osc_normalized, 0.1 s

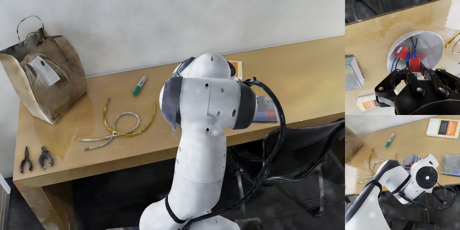R 636 -117 87, 36 22 -91, 7 96 26, 34. Camera -342 69 1101, 68 -6 -73, -10 -100 -1

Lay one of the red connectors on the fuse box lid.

[0.000, 0.000, 0.013, 0.000, 0.000, 0.000, 0.99]
